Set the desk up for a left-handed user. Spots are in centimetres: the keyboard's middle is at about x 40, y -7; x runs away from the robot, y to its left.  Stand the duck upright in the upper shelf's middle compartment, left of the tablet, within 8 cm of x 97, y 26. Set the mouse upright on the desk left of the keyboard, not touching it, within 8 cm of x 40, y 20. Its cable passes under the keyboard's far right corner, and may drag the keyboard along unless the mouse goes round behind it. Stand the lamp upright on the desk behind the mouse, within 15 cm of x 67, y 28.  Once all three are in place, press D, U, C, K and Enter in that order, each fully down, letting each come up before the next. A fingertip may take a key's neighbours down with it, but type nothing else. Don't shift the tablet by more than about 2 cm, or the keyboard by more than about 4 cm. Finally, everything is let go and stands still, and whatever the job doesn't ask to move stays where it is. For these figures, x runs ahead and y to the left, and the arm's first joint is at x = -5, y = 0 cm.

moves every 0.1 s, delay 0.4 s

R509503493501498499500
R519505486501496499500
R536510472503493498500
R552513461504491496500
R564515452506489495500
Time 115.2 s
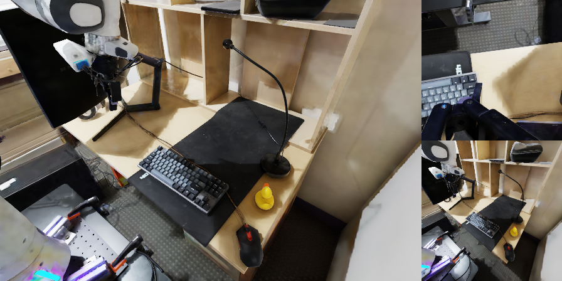C541 R411590399474596495433486573089e383484298

R568516447507487494500
R568516445507486494500
R567516444507486494500
R566516445507486494500
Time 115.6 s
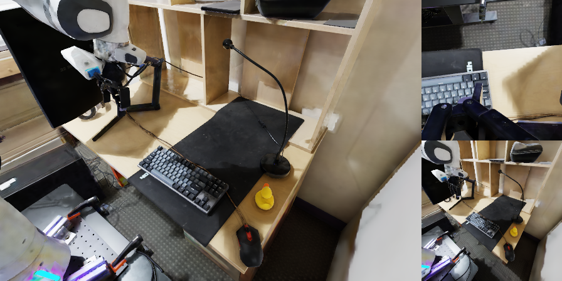C541 R423594391476597494428486568089e383484297

R567516446507485494500
R567516446507485494500
R568517447507485494500
R569519448506485494500
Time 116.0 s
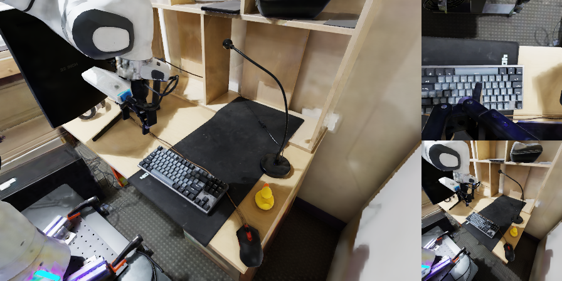C541 R443599374480598497420486558089e384484294

R570521448505485494500
R571522448505485494500
R574521449504485494500
R577520449504485494500
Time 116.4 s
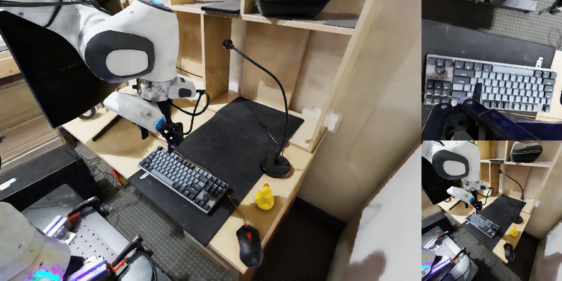C541 R463603358485599502412486546089e387484293

R579520449504485494500
R578521451504485494500
R578523453504485494500
R575528456504485494500
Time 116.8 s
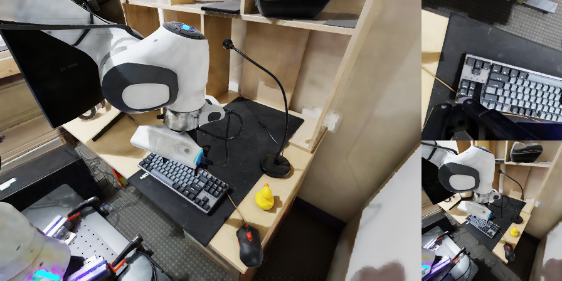C541 R481609342489599506406488533089e394485296

R573532459504485495500
R569541463504485494500
R567549466504484494500
R557558475504484494500
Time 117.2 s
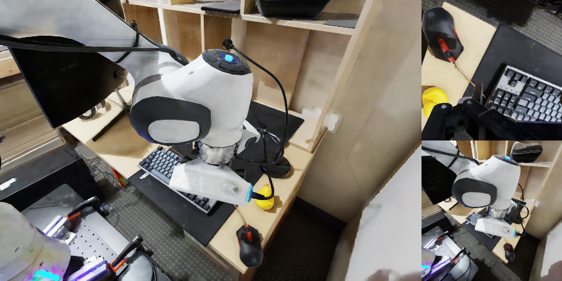C541 R500615327493599510402492519089e405487302

R548564484503484494500
R535557494503487495500
R526547501502490496500
R520527503502494496500
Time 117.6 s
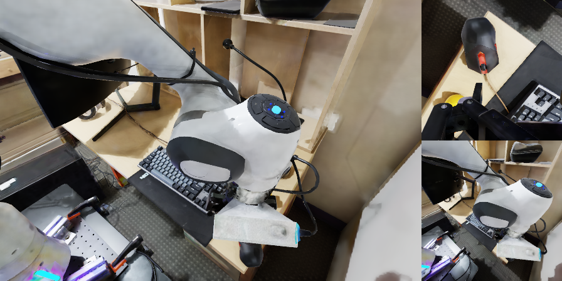C541 R515627316496599515400495505089e421493310

R517511503502496496500
R515501502502498496500
R514496502502499497500
R512496501501499497500
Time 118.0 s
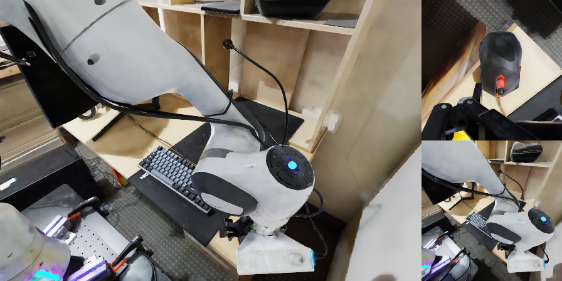C541 R520643315496599516400497495089e433500315

R511497501501499497500
R509498501
R506500500
R503501500
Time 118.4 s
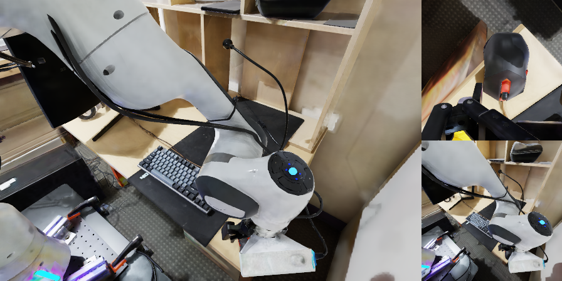C541 R522643315497599516400498493089e435502315

R501502500
hold
hold
hold
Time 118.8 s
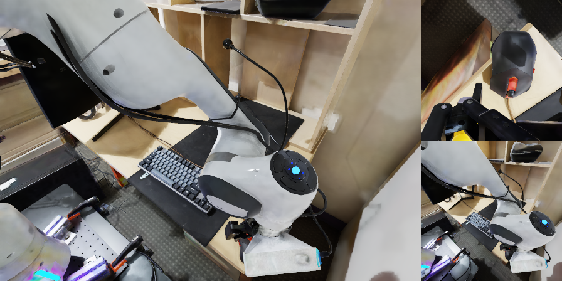C541 R524642315499598517400500493089e435502315

hold
R500510502
R500521505
R500532507
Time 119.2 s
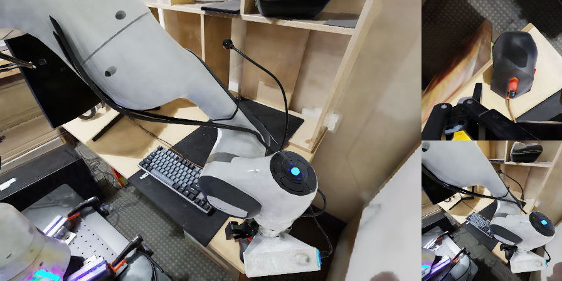C541 R524643315499599517400500493089e435503315

R500539507
R500537505
R501532504
R502525503
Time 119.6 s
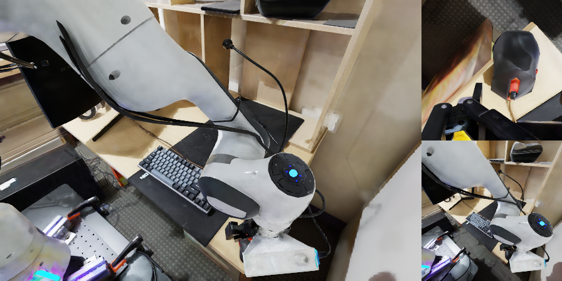C541 R524647317499598517400501493089e437505316

R503519502
R503511501
R503505500
R503501500501500500460
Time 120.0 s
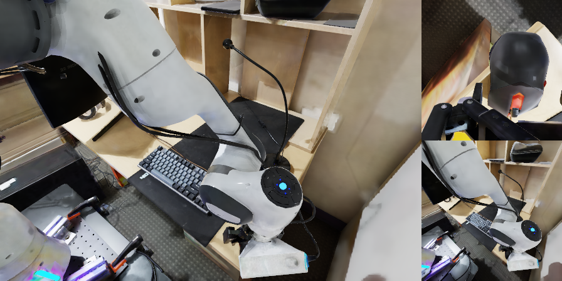C541 R523657319499599517400500493089e442510318

R502499500501500500460
R501498501501500500460
R500499501500500500460
R499499501500500500460
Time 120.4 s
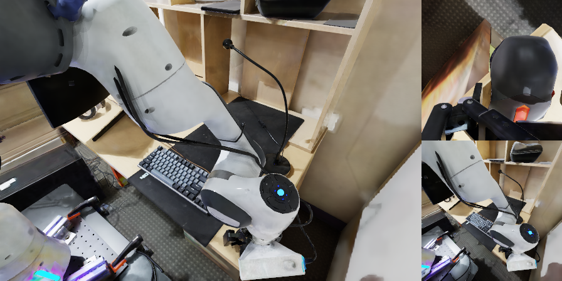C541 R524661319499599517400500493086e444512318

R498499501500500500460
R498489502500500500460
R498479503
R496465506
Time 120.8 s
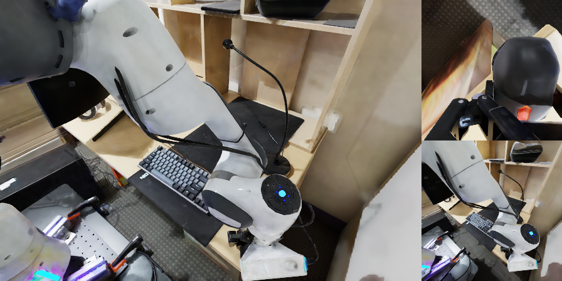C541 R524660319499599517400500493067e445512318

R494452510
R490451510
R486454509
R483468505499501503490
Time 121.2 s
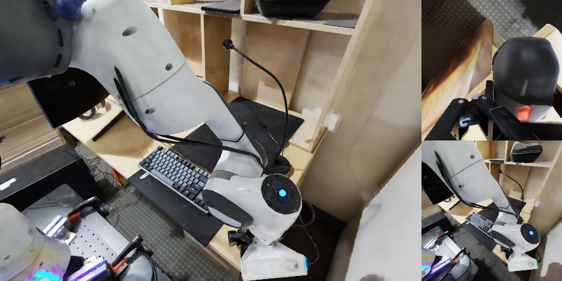C541 R525659319500598518400501493067e443511318

R482480500498501503490
R483489496498502503490
R485493495498502503490
R486493495498502503490
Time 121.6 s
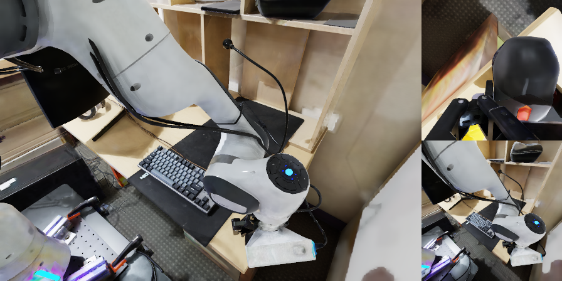C541 R527647323501598519400503491067e439506317

R488492496498502503490
R490492498498502502490
R493493499
R496495500
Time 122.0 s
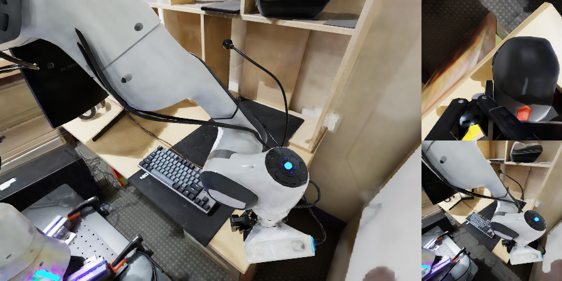C541 R525647323500598519400502491067e437504317

R498498499
hold
R501502498
R502502499
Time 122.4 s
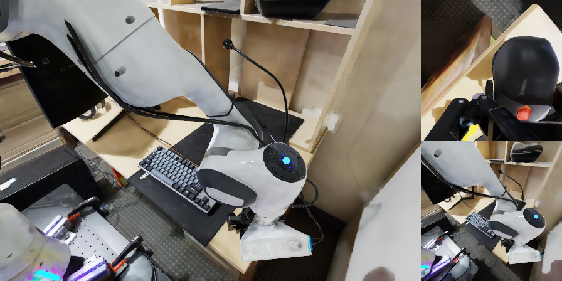C541 R523645323499599517400500493067e435503317

R503501499
R503501499
R503501499
R503501500
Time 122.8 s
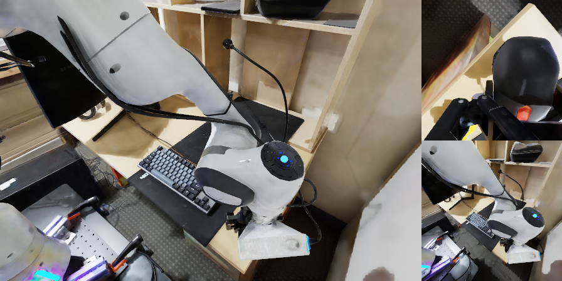C541 R522644322499599517400500493067e434502317

R503501500
R503501500
R499499511
R495497523500501500490
R487493546500503500490
R479489565500505500490
R473487582501506499490
R469487589501507499490
R469490589500507499490
R473492585500508499490
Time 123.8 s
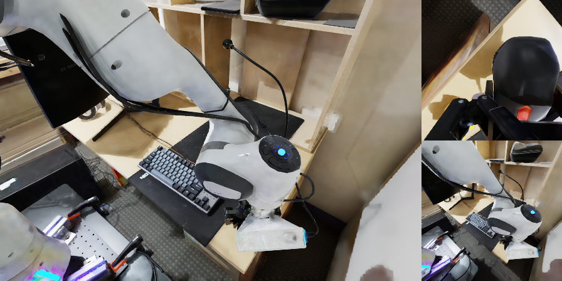C541 R521643330498599517400499495067e433502319

R479497581500508499490
R484500579500508499490
R484503579500508498490
R484507580500508498490
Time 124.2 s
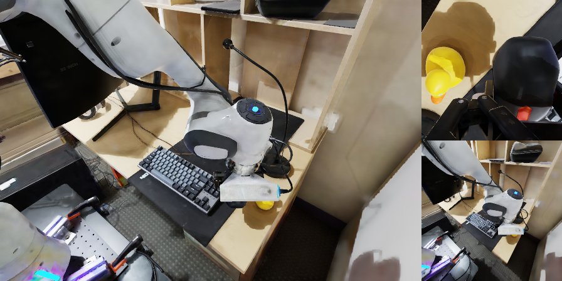C541 R513640358499598517400499501067e427500326

R476511578499508498490
R469514576499508499490
R459515570499508499490
R452514566499508499490
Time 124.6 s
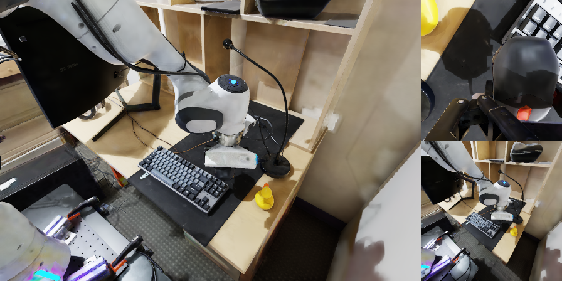C541 R507638382501598518400499509067e423501333

R446513559499508499490
R441512555500508499490
R437511551500508498490
R434511547500508498490
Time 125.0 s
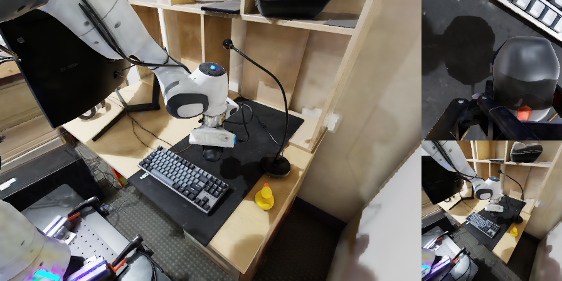C541 R494640403502598517401499516067e418502340

R431511543500508498490
R429511539500508499490
R426512530500508499490
R425512522499508499490
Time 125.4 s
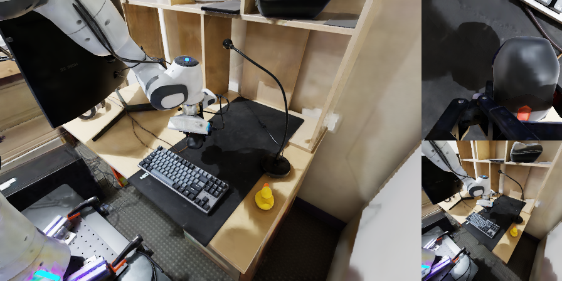C541 R476641420503599517403499523067e411503346

R425512508499508498490
R425510498500508498490
R427509484500508498490
R427505474500508499490
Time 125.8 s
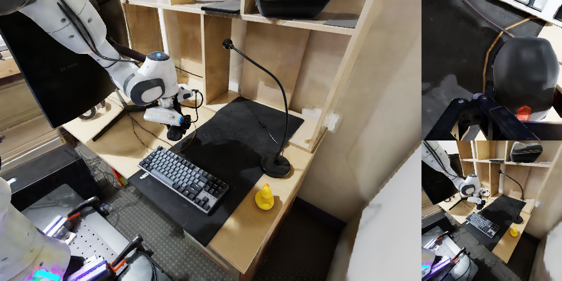C541 R453643432503599517405498530067e401503350

R432503464500508499490
R436501458501507499490
R448506460501506499490
R459512463501505500490
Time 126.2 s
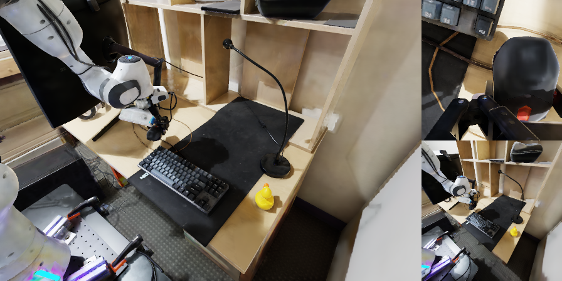C541 R431647433506599515407500537067e392502350

R476518473501503500490
R488522482
R495522490
R500523494
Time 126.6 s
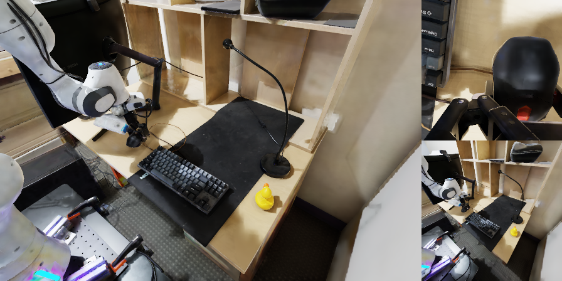C541 R413650424507599514409501542067e385499348

R502523496
R502522497
R501517499
R501512501
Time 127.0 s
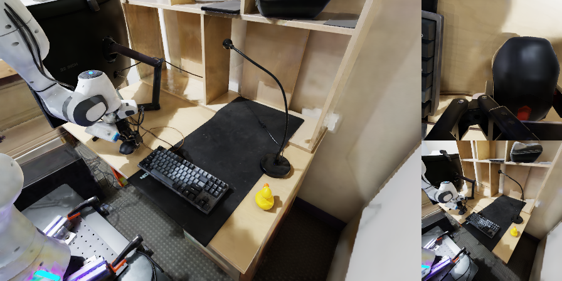C541 R410654420507599515410500543067e384500348

R501509502501500499522
R501507503501500499522
R501507503501499500522
R500507502501499500515
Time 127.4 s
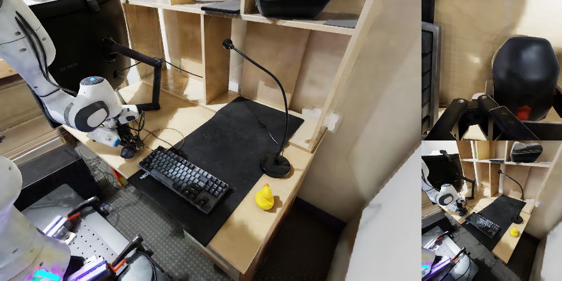C541 R410658419507599514410500544067e385502351

R500507501501499500506
R501506500
R502504500
hold
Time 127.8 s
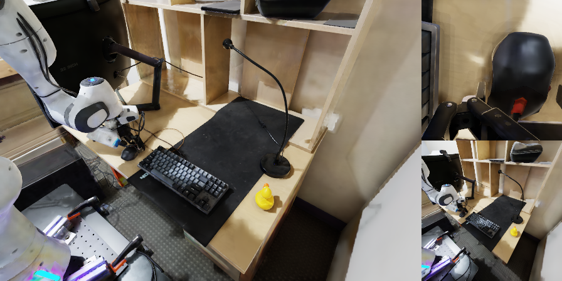C541 R410658420507599515410500544089e385503352

hold
R500498500
R499498500
R499498499
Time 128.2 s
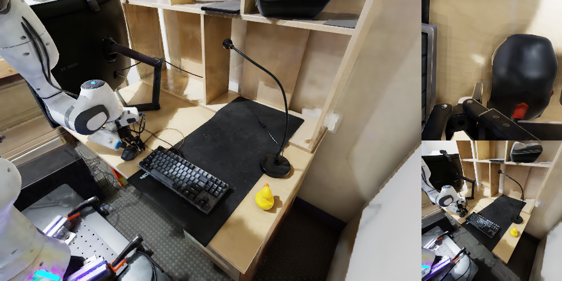C541 R410660419508598516410500544089e386504353

R499498499
R499498499
R499498499
R499498499
R499498499
R499486499
R499474499
R504451496
R506433491499499500500
R523432480501495501500
R537438468502493501500
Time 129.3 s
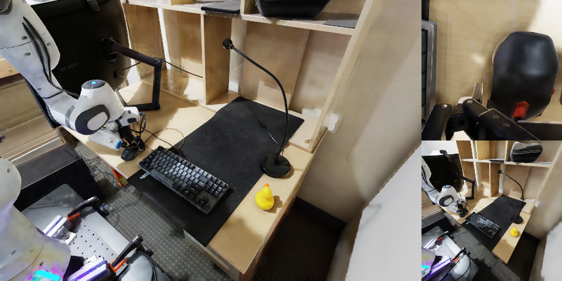C541 R411659421508598517410500544089e385502351

R549456460502491502500
R556469456502489501500
R554478460502489501500
R550482465503489501500
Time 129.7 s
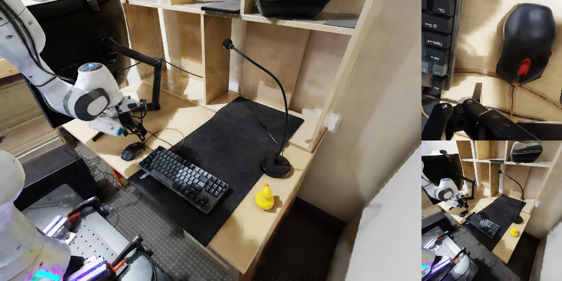C541 R418642422509598520408501540089e385495340

R543484470503489501500
R540485473503489501500
R539487473504490501500
R540488474505490501500
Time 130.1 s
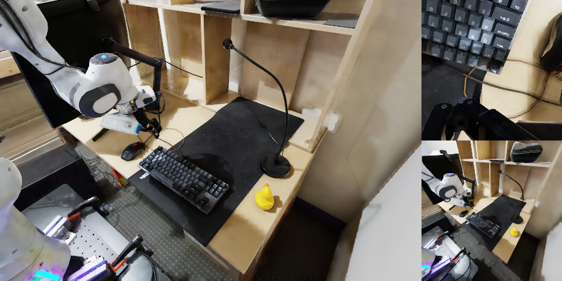C541 R437633411509597524405500532089e393490329

R542489475505491501500
R543489477506491501500
R546491478507491500500
R548492477508492500500
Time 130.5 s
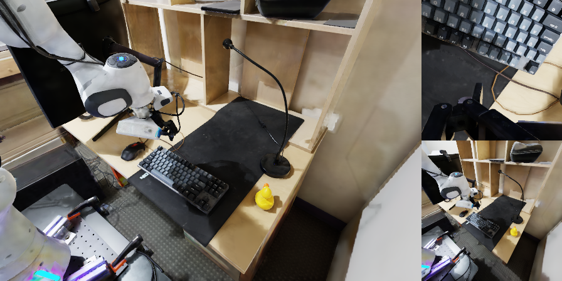C541 R452630403507595529403501523089e397488323

R552494474509492500500
R556496472509492500500
R562500469511493500500
R567505466511493500500
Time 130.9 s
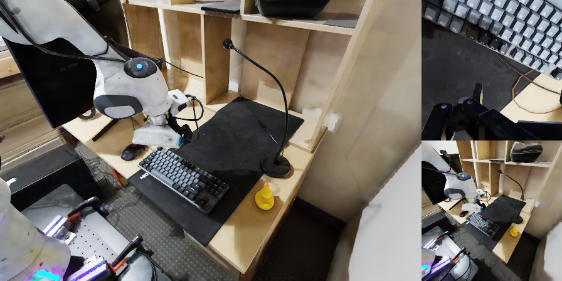C541 R466628395506593535401501516089e400488320

R572511462513494499500
R575516459514494499500
R576522456515495499500
R577526454515496499500
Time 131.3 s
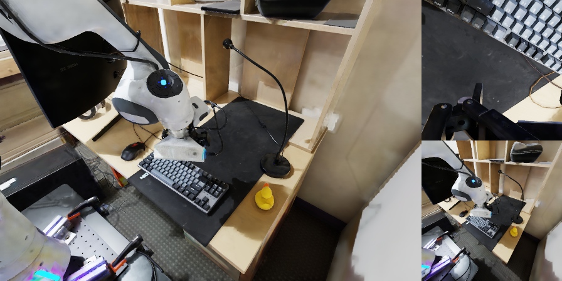C541 R482625384505589546400500510089e406489319

R576531453516498499500
R574535453516498499500
R573538453517499499500
R572539452517499500500
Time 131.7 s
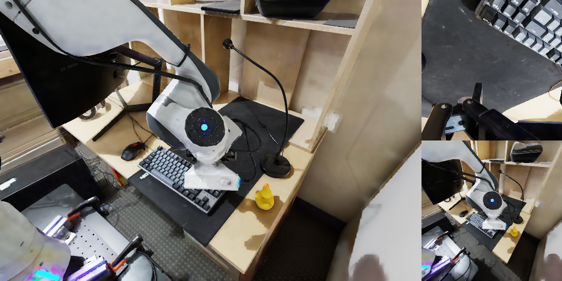C541 R502628370504580560400500507089e418494320

R568538455517499500500
R564537458516498500500
R551532470513498501500
R539527479510497501500
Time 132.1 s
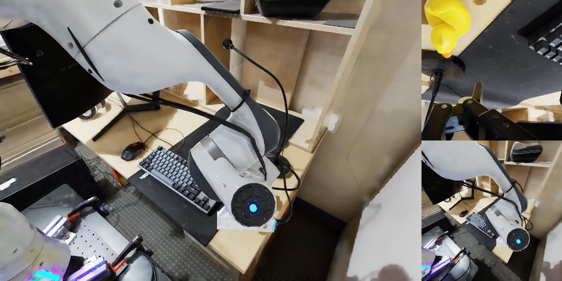C541 R523635354507567573400501508089e436505320

R524519493506497501500
R513511502503496501500
R506506506501497502500
R502503506501497502500
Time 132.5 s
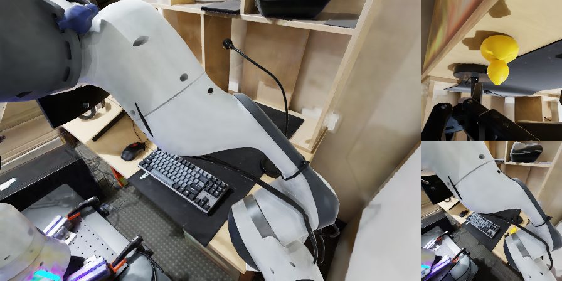C541 R538643341509556582401501510089e451519315

R500502504501498502500
R499503502501498502500
R498504501
R499504499
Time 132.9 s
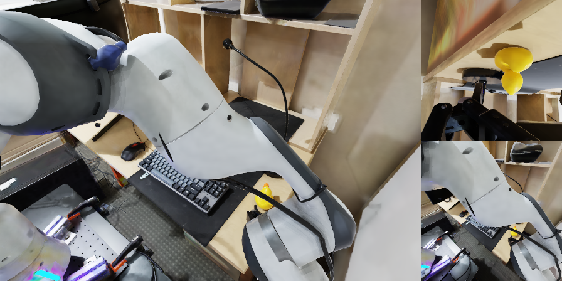C541 R542645341508554584400502509089e455525313

R499502498
R500501498
R500499498
R499498499
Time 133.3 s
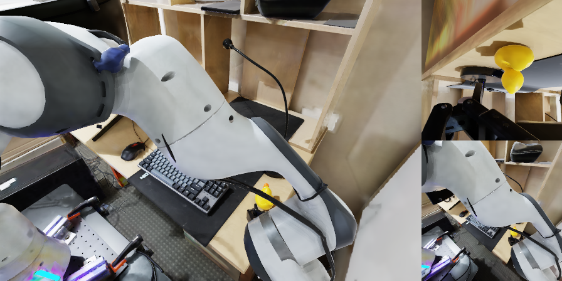C541 R542645342507553584400501507089e456526314

R498499499
R498499499
R498499500
R498499500
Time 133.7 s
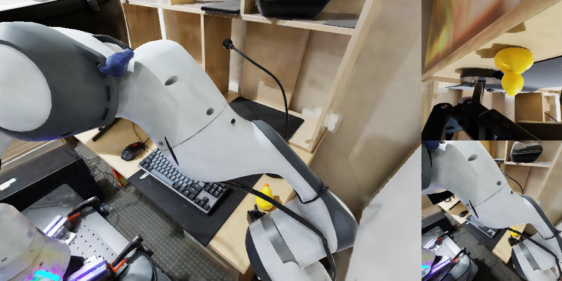C541 R542646341506553585400501507089e457527314

hold
hold
hold
R500505508
